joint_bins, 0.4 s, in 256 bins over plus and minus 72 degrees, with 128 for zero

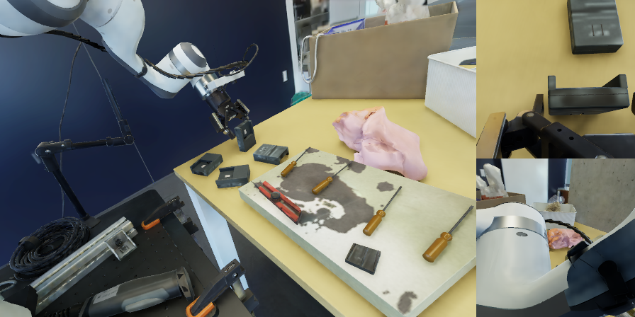R joints 29 60 5 -69 -40 110 -54, 653 267 60, 14 -56 -82, -96 -28 2, 87. Camera 294 -361 377, 39 78 -49, 81 -55 -22

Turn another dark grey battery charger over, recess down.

128 128 128 128 128 128 128 255
